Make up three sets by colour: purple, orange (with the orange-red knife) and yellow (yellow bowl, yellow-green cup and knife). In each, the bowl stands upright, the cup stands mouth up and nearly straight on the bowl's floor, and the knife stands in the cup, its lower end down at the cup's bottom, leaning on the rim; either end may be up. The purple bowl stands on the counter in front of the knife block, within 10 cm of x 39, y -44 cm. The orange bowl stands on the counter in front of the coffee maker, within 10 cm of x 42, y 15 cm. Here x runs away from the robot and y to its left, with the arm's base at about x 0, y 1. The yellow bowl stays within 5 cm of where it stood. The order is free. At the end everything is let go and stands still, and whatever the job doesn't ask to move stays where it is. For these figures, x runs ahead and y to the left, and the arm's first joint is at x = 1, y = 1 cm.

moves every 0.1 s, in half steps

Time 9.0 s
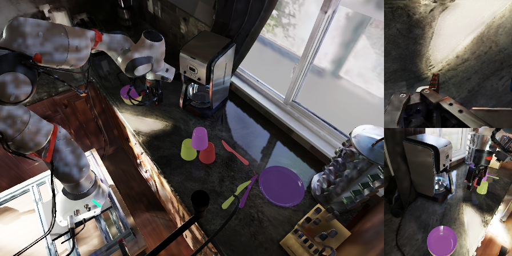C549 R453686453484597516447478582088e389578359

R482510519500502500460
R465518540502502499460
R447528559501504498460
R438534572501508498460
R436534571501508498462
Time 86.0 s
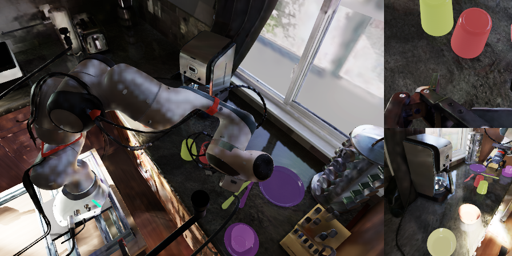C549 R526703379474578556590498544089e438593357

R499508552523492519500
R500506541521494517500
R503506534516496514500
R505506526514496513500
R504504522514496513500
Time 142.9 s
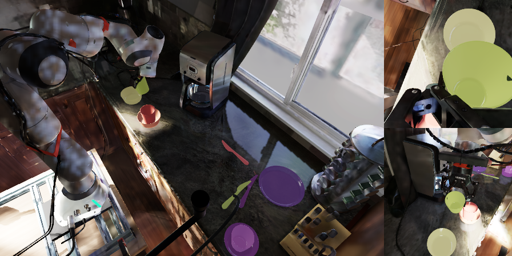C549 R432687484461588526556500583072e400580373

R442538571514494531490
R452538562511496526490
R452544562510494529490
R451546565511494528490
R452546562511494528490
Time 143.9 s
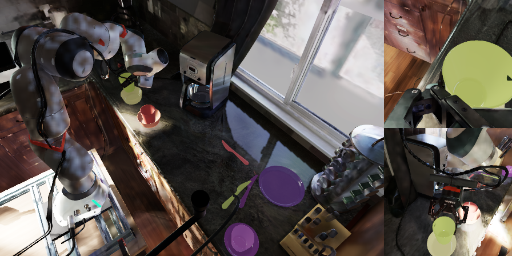C549 R412697499434566535548500588072e409585388

R504544522499500511490
R508554516498502507490
R510568514495502505490
R512574513495504503490
R516568514494504502490
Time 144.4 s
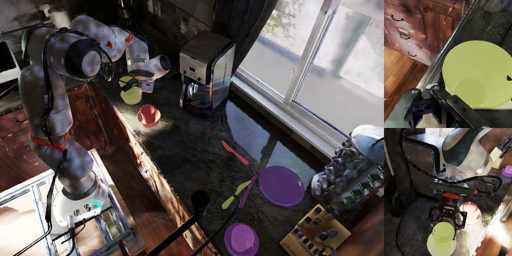C549 R411704500431563535546501589072e412588392

R516562514496504501490
R516556514496504501490
R516552514496506499490
R516544514496506499490
R516542514496506499490
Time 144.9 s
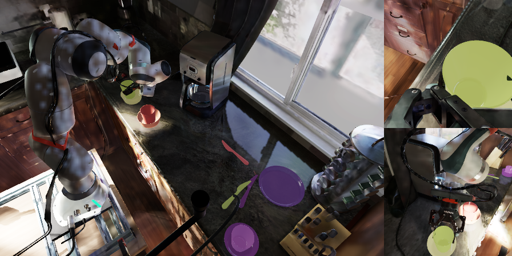C549 R411709500431563535546501589072e414590396

R516540514496506499490
R516542512494504500490
R514542513494504500490
R514544513494504500490
R516538512496504499490
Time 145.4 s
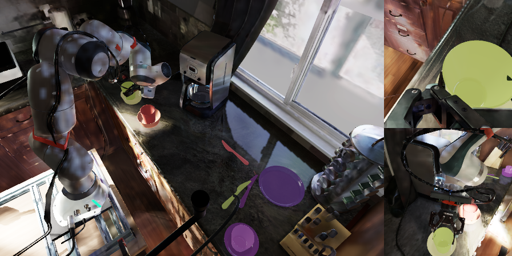C549 R411712500430563535546501589072e415591397

R516534512496506499490
R516530512496506499490
R515526511494506500490
R513526511494504500490
R513526511494504500490
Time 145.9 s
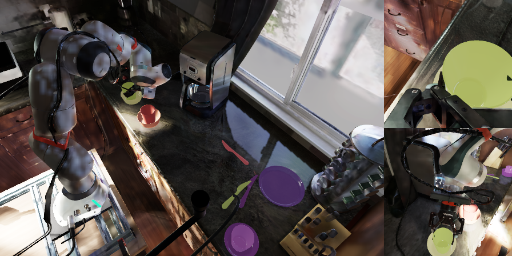C549 R411713501431563536546501589072e416592398

R513524509494504500490
R508518506494504500490
R505510503
hold
R501502496
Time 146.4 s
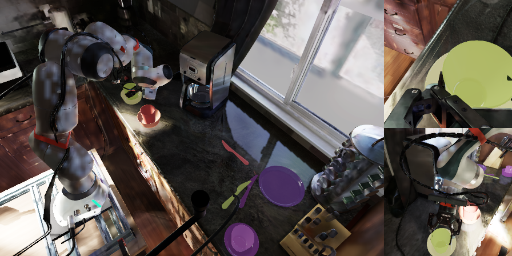C549 R413716502431563536548503588072e417594400

R500502494
R500502494
R500502494
R500502494
R500502494
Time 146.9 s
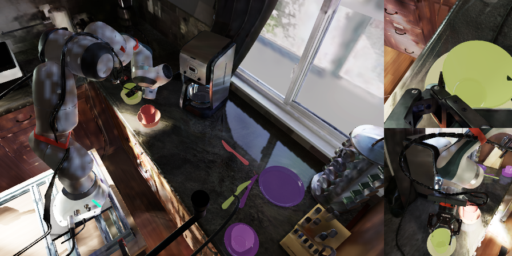C549 R413716502431564535548503588072e417594400

R500502494
R500502494
R500502494
R500502494500500500517
R500500494500500500517
R500500494500500500517
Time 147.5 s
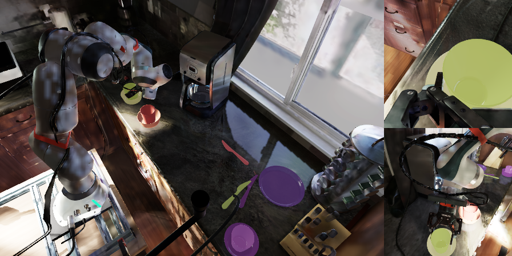C549 R413716502432564535548503588083e417594400

R499498496501500502510
R498494501
R499490504
R497490505
R497490505
R497490505
R497490505
R497490505
R497492505
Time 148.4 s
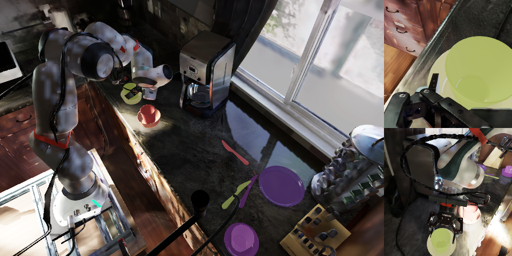C549 R413716501432564535548503588089e417593400

R499494502
hold
hold
hold
hold
R518476491
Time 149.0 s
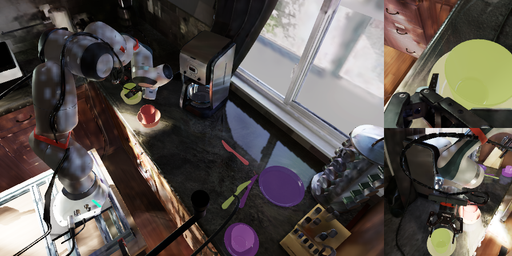C549 R413715501431564535548503588089e417593399

R536450480
R560416468
R577392455
R582394427496496493460
R581404405494494491460
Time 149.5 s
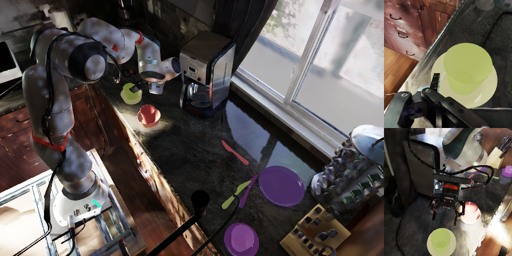C549 R425699496430562537547501588081e416588391

R563438395491494490460
R545468389489494490462
R531492389487492491472
R517504413490492492482
R515510414491492490491
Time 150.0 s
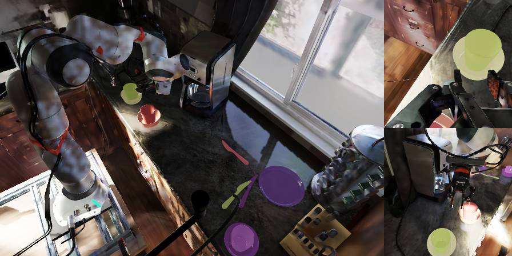C549 R434691480431565533545502589038e412584381

R516514409493490489500
R520516395493488487500
R517512413496490491500
R520512410495490489500
R521514408495486487500
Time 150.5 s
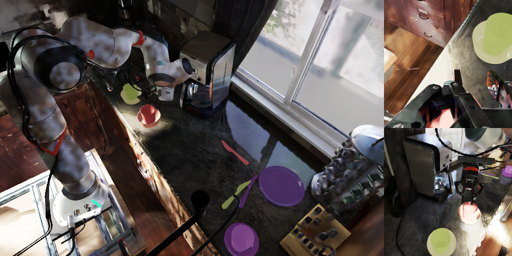C549 R438693466433569528541503591038e410582376

R525518398494484485500
R520514416495488489500
R526516417495486487500
R533518413494484485500
R541520404493480481500
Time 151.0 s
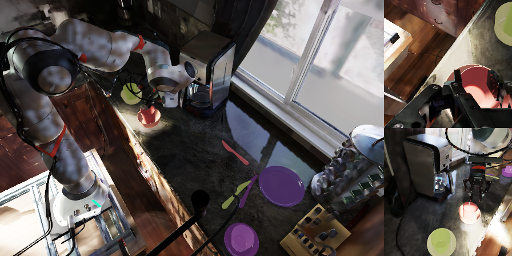C549 R443695452436573521535503594038e408581373

R534516423496484485500
R538516424496482485500
R543518420495480483500
R551520412495476481500
R541516429495482483500
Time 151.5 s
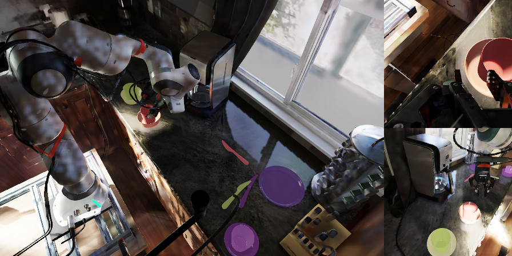C549 R451698439440579514526503597038e408581370

R546516430495480483500
R552518429497478480500
R562522422496474476500
R552520439497480480500
R559522439498478478500
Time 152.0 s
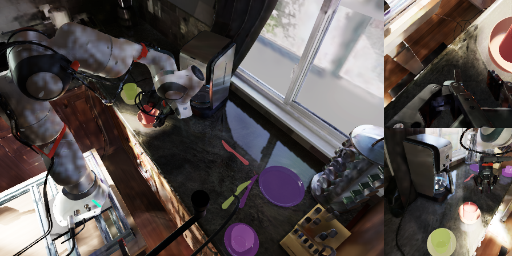C549 R459700427446584506515503599038e408580369

R566524437498476476500
R575526431499474471500
R560522443498478478500
R562522443500476477500
R567524441500474475500
